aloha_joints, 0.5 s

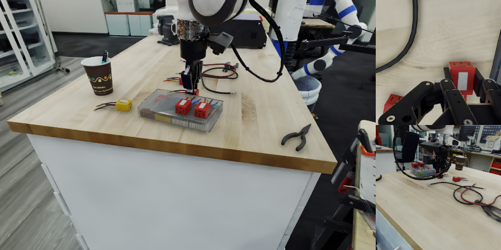R joints 14 27 -5 -108 4 135 -9, 629 105 16, 0 0 -100, -27 96 0, 31. Camera 279 625 312, 48 -68 -56, -82 -58 0
[0.253, 0.470, -0.095, -1.878, 0.069, 2.361, -0.160, 0.35]

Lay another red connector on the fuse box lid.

[0.291, 0.366, -0.108, -1.846, 0.051, 2.231, 0.046, 0.00]
